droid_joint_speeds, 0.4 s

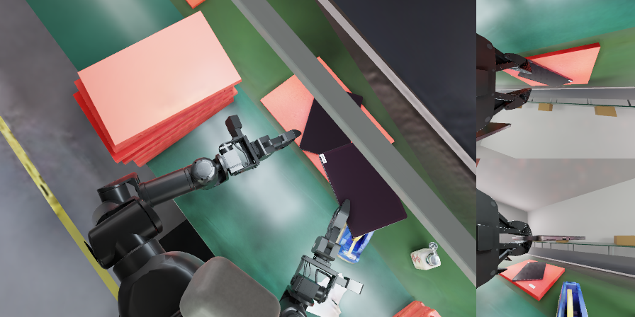R joints 10 -19 28 -120 -98 -9 -7, 485 -31 255, 90 43 -2, -2 -1 -100, 10. L joints 8 24 -10 -105 112 -4 21, 537 223 108, 90 -18 -40, 39 -7 92, 40. Camera 180 71 1395, 12 16 -98, 79 -61 0

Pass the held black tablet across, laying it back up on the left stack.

[-0.14, -0.01, 0.10, 0.08, -0.05, -0.04, -0.01, 1.00, 0.23, 0.01, 0.02, -0.30, -0.04, 0.01, -0.19, 0.51]
